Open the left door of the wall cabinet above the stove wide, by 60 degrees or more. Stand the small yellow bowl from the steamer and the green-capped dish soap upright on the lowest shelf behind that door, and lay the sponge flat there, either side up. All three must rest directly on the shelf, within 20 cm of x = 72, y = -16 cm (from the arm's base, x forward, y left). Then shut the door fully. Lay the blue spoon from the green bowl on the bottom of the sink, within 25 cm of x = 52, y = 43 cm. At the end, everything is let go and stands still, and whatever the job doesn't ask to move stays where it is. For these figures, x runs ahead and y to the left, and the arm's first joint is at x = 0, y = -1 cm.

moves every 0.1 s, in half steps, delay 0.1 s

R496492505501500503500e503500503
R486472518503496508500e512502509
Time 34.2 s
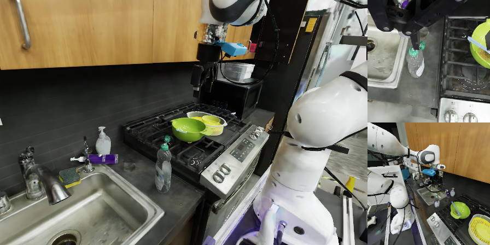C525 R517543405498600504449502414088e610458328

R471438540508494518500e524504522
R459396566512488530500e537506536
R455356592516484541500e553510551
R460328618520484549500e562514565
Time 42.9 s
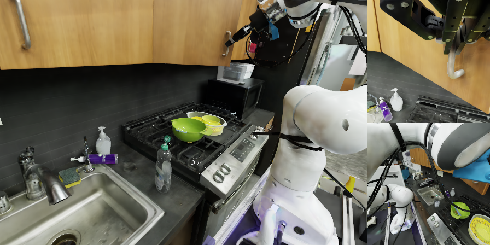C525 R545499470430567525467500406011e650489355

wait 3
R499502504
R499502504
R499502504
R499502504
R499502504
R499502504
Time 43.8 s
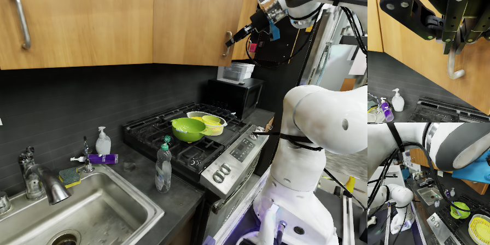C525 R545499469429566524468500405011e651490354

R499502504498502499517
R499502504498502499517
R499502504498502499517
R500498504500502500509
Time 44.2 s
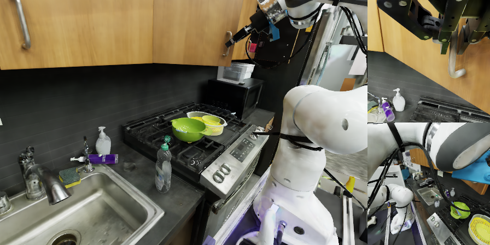C525 R545499469429567524468500405023e650489354

R502494505
R502492505
R502492505
R502492505
R502492505
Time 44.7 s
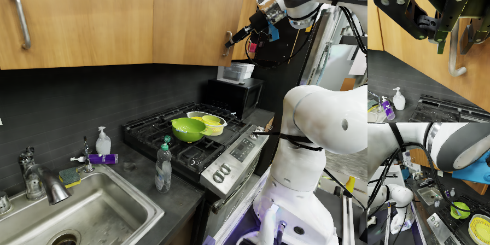C525 R545500469430567523468499405027e650489354

R501494503
R499496502
R526500489
R554504478
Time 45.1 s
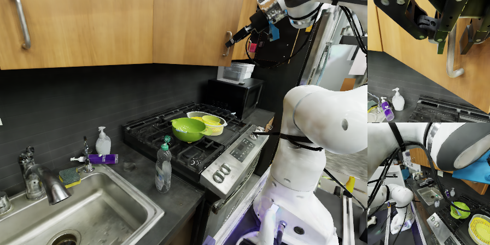C525 R545499470430567524467500406027e650489354

R578508466
R554530444498504493540
R522548427496510488540
R494554427497510486540
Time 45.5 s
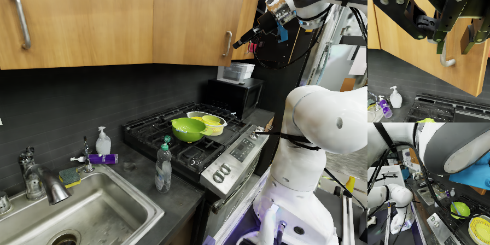C525 R554500467431567526464499407034e651491348

R468562427494518478540
R454564437491526475540
R456556453492526477532
R453560460491530475523
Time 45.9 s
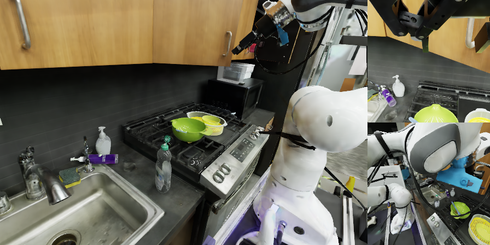C525 R550507457438574527458498409069e650489339

R452564464489534472514
R460558471492530476505
R457560472491532475500
R460558476491532475500
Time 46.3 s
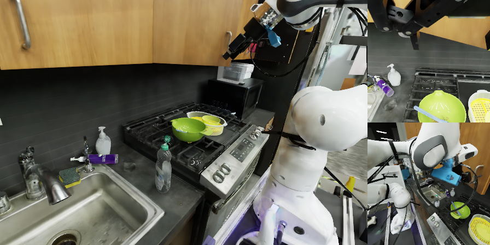C525 R542514450450581529447497415088e644482335

R462554476490530477500
R475540486494522483500
R480534490495520485500
R486530492496518488500
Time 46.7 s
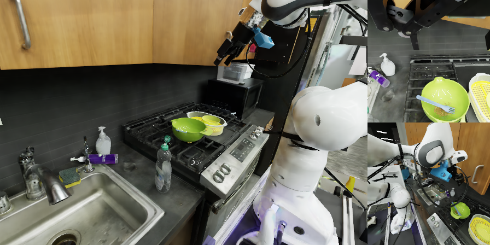C525 R535521446461587529437498422088e637474335

R485528490498518488500
R487526490497516490500
R488524491497514490500
R490520492498512493500
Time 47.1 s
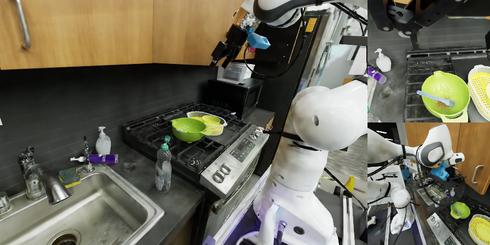C525 R532524444467590529433498426088e633471335

R492520493498512493500
R492518493498512493500
R493518491498510493500
R496514494500508496500
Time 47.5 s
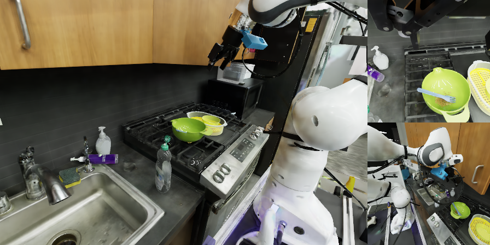C525 R530525443470591528430499429088e631468336

R500512496500508496500
R503508497501506498500
R503506497
R505506498
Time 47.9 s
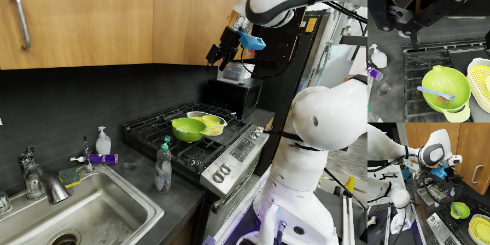C525 R530526443472592528429500430088e630467336

R503506497
R503506497
R501504498
hold
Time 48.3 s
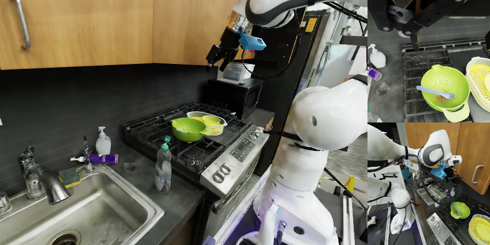C525 R530527443473592529428500431088e629467336

hold
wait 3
Re499498502
R500500504501502496500e494494504
R498502510503506493500e486488507
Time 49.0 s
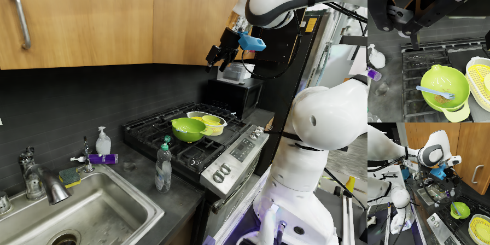C525 R530527443473592529427500431088e629467335

R494504515504510489500e474478511
R489506522507514483500e461468517
R482508529510518480500e446460522
R476508538513520477500e433452527
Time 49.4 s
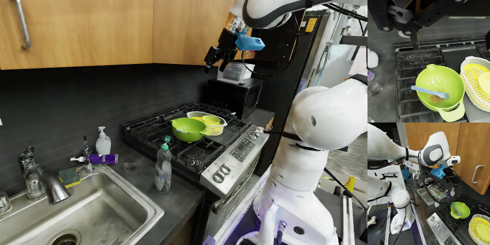C525 R529528444478592533424505435088e627465336

R468510543516522476500e420446533
R459510548518524475500e407442539
R450512551520524476500e397442543
R439516551525524475500e387442548
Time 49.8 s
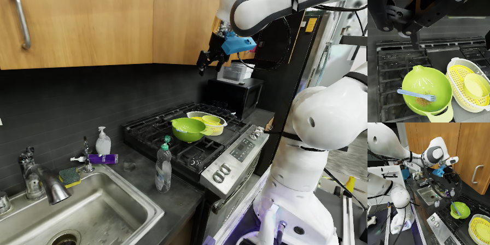C525 R525530447492590543419519444088e618460339

R426522551527522476500e376446552
R413528547530520479500e368452556
R399536544530516484500e361458559
R387546537531514486500e355466561
